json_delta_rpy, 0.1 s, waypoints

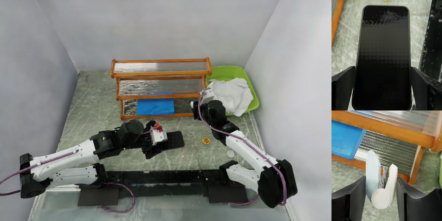R 319 -176 173, 87 30 -38, 33 -94 3, 39. L 119 18 213, 26 -82 -51, -96 -23 -14, 78. Camera -186 9 956, 53 -3 -85, -2 -100 2

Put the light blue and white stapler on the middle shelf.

{"right": {"position": {"x": 12.1, "y": 6.0, "z": 37.8}, "rotation": {"roll": 1.6, "pitch": -2.1, "yaw": -2.6}, "grip": 0.42}, "left": {"position": {"x": 36.6, "y": 13.0, "z": 21.8}, "rotation": {"roll": -5.2, "pitch": -2.7, "yaw": 13.1}, "grip": 0.42}}
